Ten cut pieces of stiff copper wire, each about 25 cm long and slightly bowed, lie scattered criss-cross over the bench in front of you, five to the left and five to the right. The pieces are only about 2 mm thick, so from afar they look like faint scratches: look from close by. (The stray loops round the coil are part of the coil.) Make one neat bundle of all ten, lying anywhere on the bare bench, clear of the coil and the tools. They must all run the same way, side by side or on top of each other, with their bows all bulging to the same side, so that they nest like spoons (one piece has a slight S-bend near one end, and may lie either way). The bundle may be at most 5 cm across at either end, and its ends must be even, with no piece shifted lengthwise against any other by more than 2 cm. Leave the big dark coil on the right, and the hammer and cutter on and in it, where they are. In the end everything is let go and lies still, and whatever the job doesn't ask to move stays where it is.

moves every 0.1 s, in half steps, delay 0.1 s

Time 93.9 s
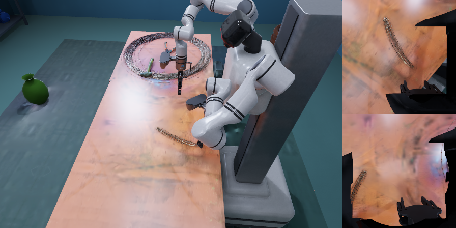C545 R515707502500600500509500600061e534601546 L544715414500600499584500555061e535641365

L512498492
L507500493
hold
hold
hold
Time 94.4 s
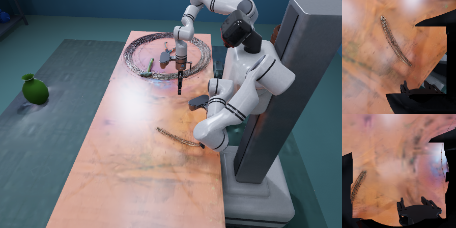C545 R515707502500600500509500600061e534601546 L546715413501600500585499553061e536641364

hold
hold
hold
hold
hold
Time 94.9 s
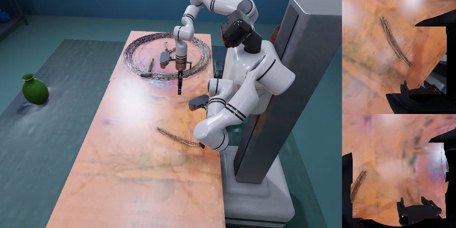C545 R515707502500600500509500600061e534601546 L546715413501600500585500553061e536641363

hold
hold
hold
hold
hold
